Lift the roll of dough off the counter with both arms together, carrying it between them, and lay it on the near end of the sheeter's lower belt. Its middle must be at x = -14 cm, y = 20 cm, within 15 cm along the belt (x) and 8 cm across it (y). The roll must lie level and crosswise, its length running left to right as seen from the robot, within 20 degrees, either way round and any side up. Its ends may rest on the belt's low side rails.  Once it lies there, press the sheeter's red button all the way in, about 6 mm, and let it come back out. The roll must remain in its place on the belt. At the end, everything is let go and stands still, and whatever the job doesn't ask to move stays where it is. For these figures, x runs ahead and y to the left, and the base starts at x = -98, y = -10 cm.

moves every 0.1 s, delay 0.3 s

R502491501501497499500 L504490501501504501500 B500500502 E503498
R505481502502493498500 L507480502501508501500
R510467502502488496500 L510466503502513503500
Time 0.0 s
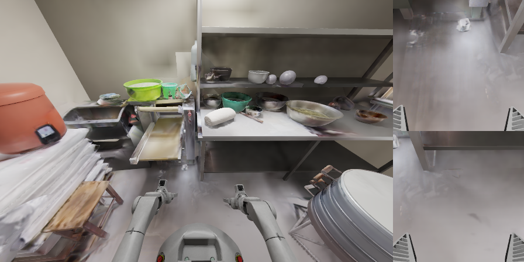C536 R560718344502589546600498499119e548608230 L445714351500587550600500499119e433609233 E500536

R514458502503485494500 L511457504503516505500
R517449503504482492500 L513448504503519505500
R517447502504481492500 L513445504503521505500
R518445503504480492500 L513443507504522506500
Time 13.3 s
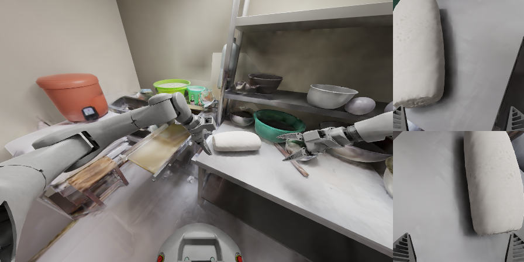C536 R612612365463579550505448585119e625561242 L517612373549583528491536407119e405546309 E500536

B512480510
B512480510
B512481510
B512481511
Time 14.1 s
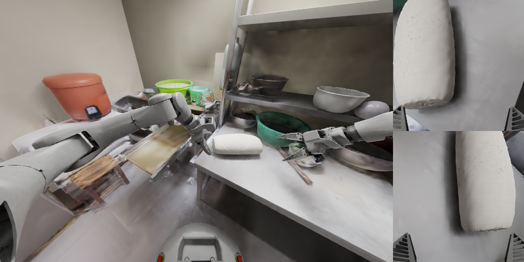C536 R612612365463579550505448585119e625561242 L517612373549583528491536407119e405546309 E500536

B512480511
B512480511
B512480511
B512480510
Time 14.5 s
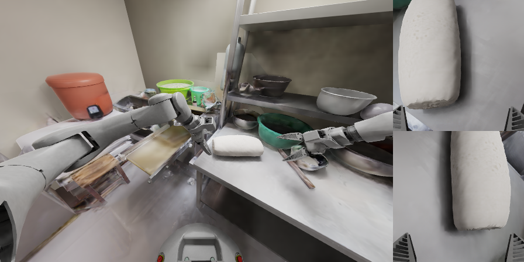C536 R612612365463579550505448585119e625561242 L517612373549583528491536407119e405546309 E500536

B512480510
B512480510
B512480511
B512481511
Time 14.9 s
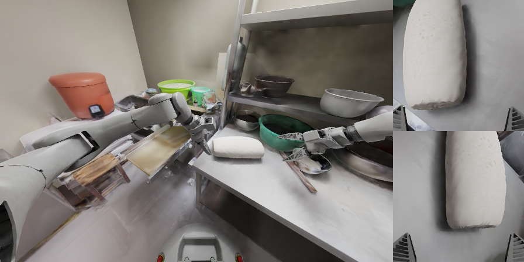C536 R612612365463579550505448585119e625561242 L517612374549583528491536407119e405546309 E500536

B512481511
B513481511
B513480511
B512480511
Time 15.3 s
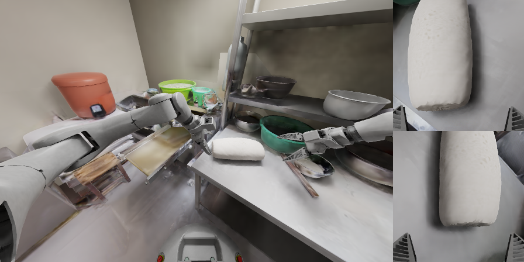C536 R612612365463579550505448585119e625561242 L517612374549583528491536407119e405546309 E500536

B510484508
B507488505
B504493502
B502495501
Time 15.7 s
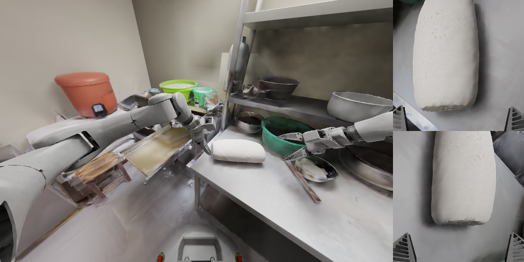C536 R612612365463579550505448585119e625561242 L517612374549583528491536407119e404546309 E500536

hold
hold
hold
hold
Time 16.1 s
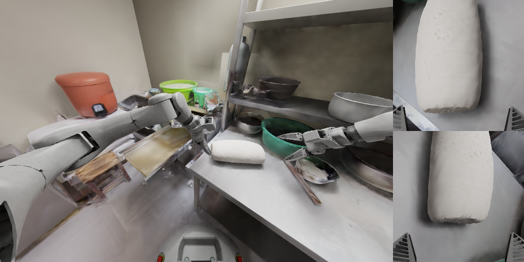C536 R612612365463579550505448585119e626561243 L517612374549583528491536407119e405546309 E500536

R499506506499500500500 L500506506
R498512512498500501500 L499512512
R498516523497499501500 L498521522
R498519530496499501500 L498529527
R505513536497500499500e491517548 L499533527
R501509545499500502500e478541557 L500534525499499500500
R494520546498499504500e470544565 L500537522
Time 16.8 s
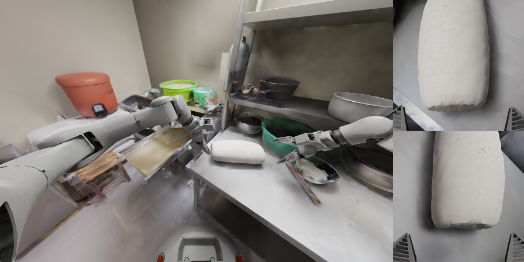C536 R609623368460581544505455589119e626558249 L516618380549583528491536407119e406547309 E500536

R488524547497498505500e465534570 L501539519
R487521541498498504500e467519564 L502539513
R492515533500499503500 L502537509499500500500
R497514517499500502500 L502527504
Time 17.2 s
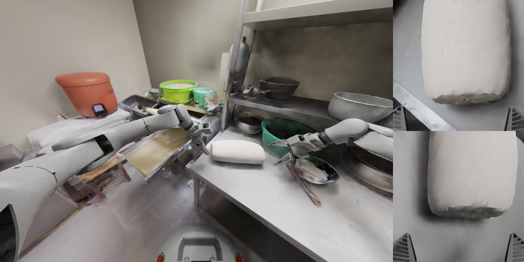C536 R612636375460584537506462592119e621566264 L516631390548583528492536407119e411551311 E500536

R497510509 L502518502
R499504504 L501508501
Re500496505 L500504500
Re501496503 L500502499
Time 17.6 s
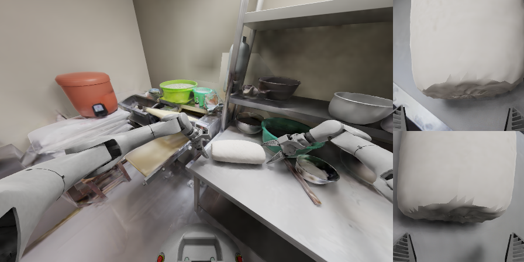C536 R610643384457583534506465593119e611571281 L516643393548583527492535407119e415555312 E500536

R502498501 L500502499
R502498501 L500502500
R502499500
hold
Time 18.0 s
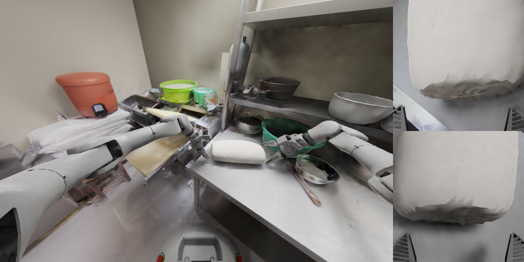C536 R609645385456583534506465594119e610571283 L517644394548583527492535407119e416556312 E500536

hold
hold
hold
Re497499505
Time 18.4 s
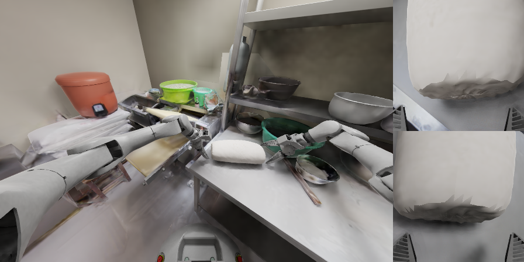C536 R610644385457583534506465593119e610570283 L517645394548583527492535407119e416556312 E500536

R500502500e497500505 L500501500
R498505498
hold
R500498502
R500502502 L500506500
R500505500 L500507500
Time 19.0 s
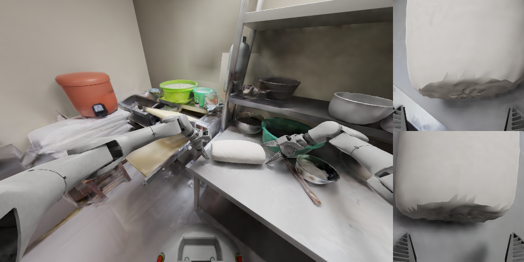C536 R610645384456583534506465594119e610571283 L517645394548583527492535407119e416556312 E500536

R500505500 L500506499
R500505500e497498507 L500503500
R500503500e497498506 L500502500
R499502500 L500502500
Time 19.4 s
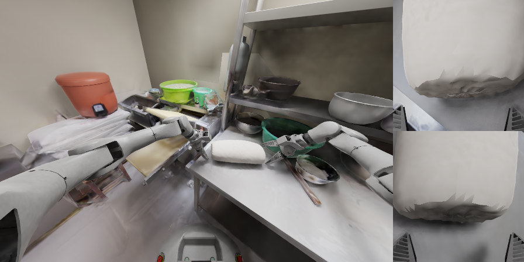C536 R610645385456583534506465593119e609571283 L517646394548583527492535407119e416557312 E500536

R500503500 L500503500
R500505499e499497504 L500504499
R500500500 L500500500
R500500500 L500500500
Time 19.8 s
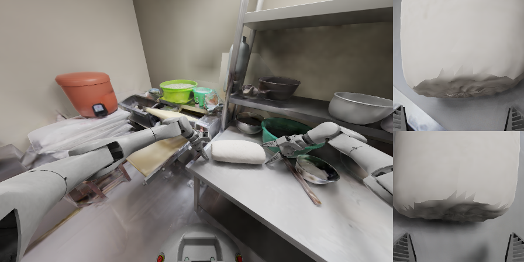C536 R610647385457583534506465593119e609571284 L517647394548583527492535407119e417557312 E500536

hold
hold
R500502499
R500502499
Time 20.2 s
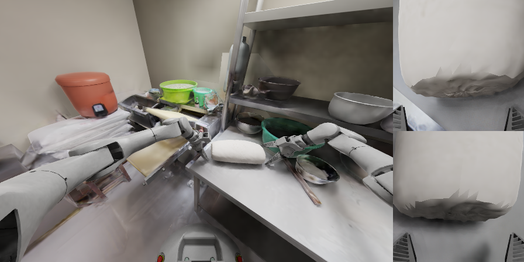C536 R610647385457583534506465593119e609571284 L517648394548583527492535407119e417557312 E500536

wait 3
R497498499 L502498499
R495496499 L504496498
R492497498499499500500 L509496495
R489499498 L512497494
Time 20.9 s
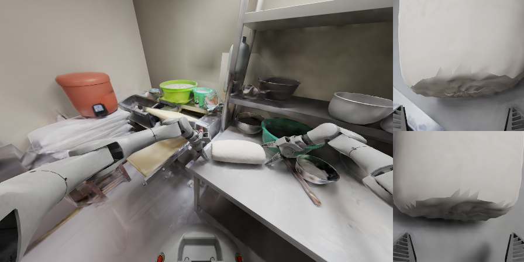C536 R609647385456583534506465593119e609571284 L517648394548583527492535407119e417557312 E500536

R490499498e509496491 L511499495
R493500498e510494492 L509499496
R499495499 L507497497
R496491501 L507494498
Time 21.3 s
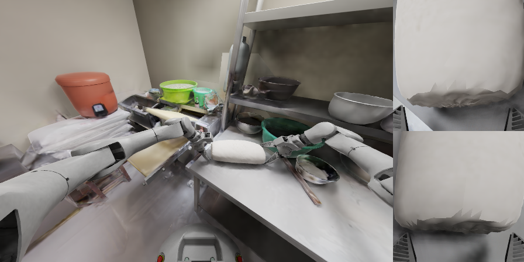C536 R606647384456583533504465594119e610572282 L519647392548583527492535407119e418557312 E500536

R495494500 L506494499
R493495499e507492496 L508493498
R493495497e509491493 L508494495
R493494495 L509494492
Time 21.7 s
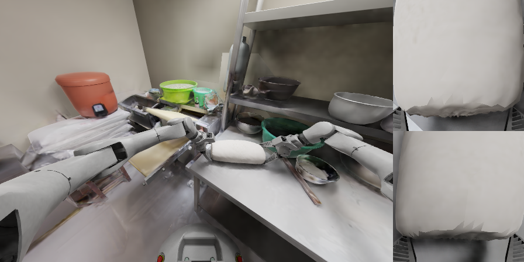C536 R603646384457584533505466594119e613570278 L522647391548583527492535407119e419558312 E500536

R492495492 L510494489
R491497490 L510495486
R492499485 L510496483
R492500481499499502500 L510497480498503499500
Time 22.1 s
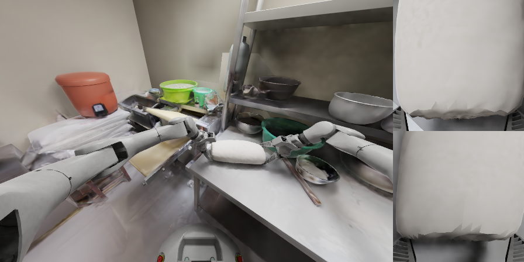C536 R603645383458584534505465594120e616568274 L523646391547584528493535407119e419558312 E500536

R492501477498500502500 L510498479497505498500
R492501475497501501500 L510498479497506498500
R492502474497501501500 L510498478497506499500
R492503473497501501500 L510499477496506499500
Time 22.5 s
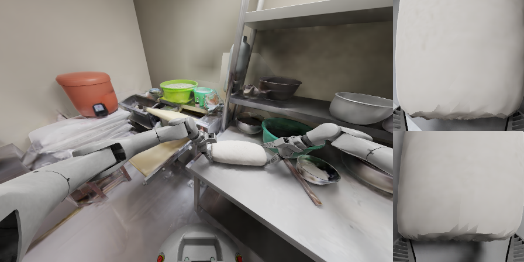C536 R603644380457583535507464593120e619566269 L523645389546584529493536407120e418558312 E500536

R492503473497501501500 L510499476496506499500
R492503472496501501500 L510499475496506499500
R492504471496501501500 L510499474496507499500
R492504472496501500500 L510499474496507499500
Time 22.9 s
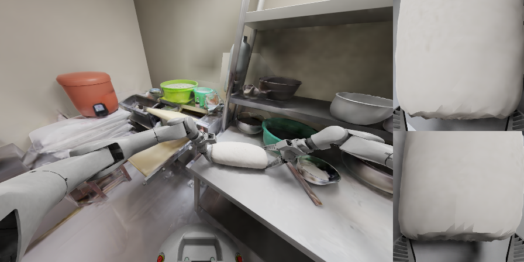C536 R603643373458583537512465593121e625560259 L523644386548584526489535407121e417558312 E500536

R490508471496502501500 L510499473495507499500
R490513467496503502500 L511500471495507499500
R490517463495503502500 L512500469495508498500
R491519461494502502500e496516473 L512501468495508498500
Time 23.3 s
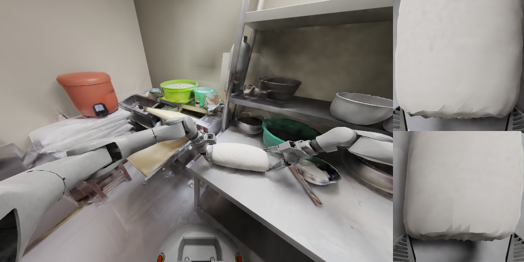C536 R602640367460584537514466593120e627555252 L522644383548584524486535407121e416557311 E500536

R491522458492502501500e493528472 L512502466494508499500
R490520458492502502500 L512502465494508499500
R489519458492502502500 L511503464493508499500
R489520457492501502500 L510504463493508499500
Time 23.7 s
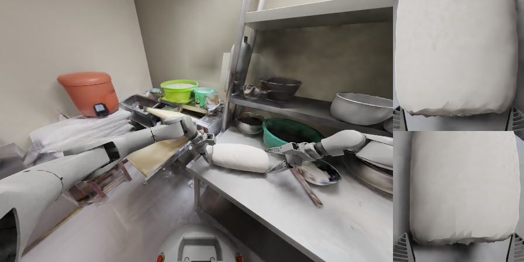C536 R601638363462583541519464591122e627557244 L522642382549584522482535408121e414556311 E500536

R489521459492500501507e493516479 L510505464493508499500
R489521461491500501500e494513483 L510507464493507499500
R500500500500500500500 L500500500500500500500 B500500500
R500500500500500500500 L500500500 B500500500
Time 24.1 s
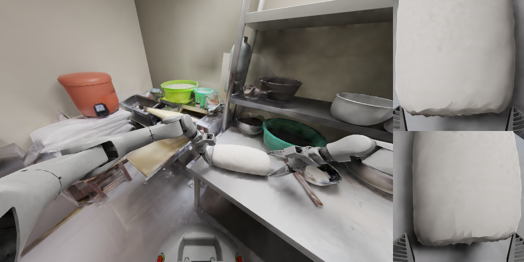C535 R601637357463582543524464590124e625563236 L522641379550584520478534409121e414555311 E500536

R501497497 L501500498
R500498495498500500514 L501500497
L501500497
L501500497
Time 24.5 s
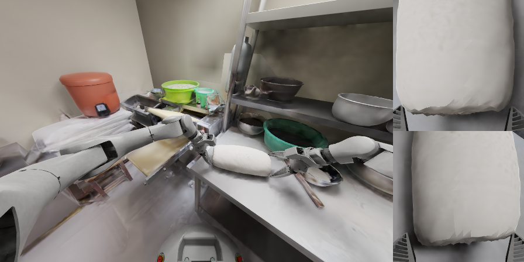C535 R602637356464582543526464590120e624566234 L523641379550584520478534409119e413555311 E500536

L501500497
R503503501 L500501498
R505505503 L498503500
R508509507497498501500 L497507503495501500500
R509510511494497502500 L496510505492501501500
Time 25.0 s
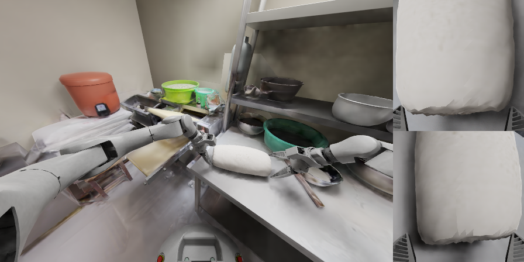C535 R602636355464583543526465590120e624566234 L523641379550584520478534409119e413555311 E500536

R510509515492497501500 L498511506490501501500
R511502522493497500500e497505545 L502509507490501500500
R513494530496497500500e488523548 L504509507490500500500
R503496533496498503500e481530553 L504508507491500501500
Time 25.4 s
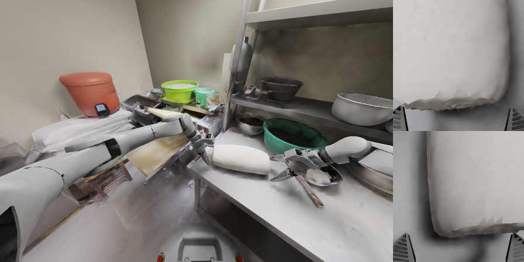C535 R603645354460586533525476594121e625564242 L521644380549586513476527407119e417554313 E500536

R500494533497498503500e482520549 L504506507493500501500
R499492530499498503500 L505503506494500500500e528486510
R501492520 L504500503496500500500e516488507
R499494512 L502495506
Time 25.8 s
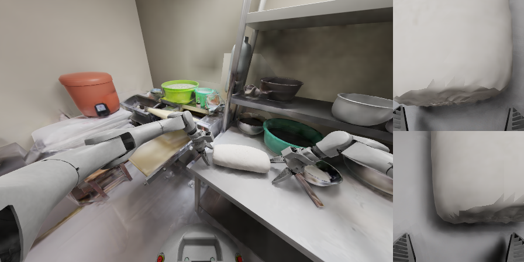C535 R607651355459589520521488597120e622568256 L520649382548588502476515404119e426551317 E500536

R500498504 L502496502
L501497502
L501497502
L501498501
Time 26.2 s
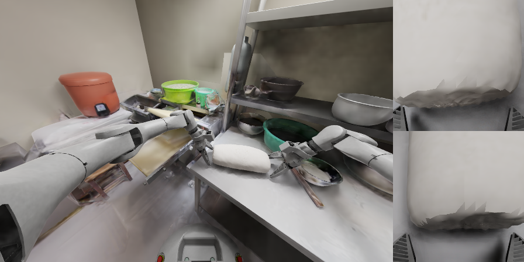C536 R606649362456588518520490597120e618571266 L521650383547588497475509404119e433548319 E500536

hold
hold
hold
R500500503 L501500501501500499500
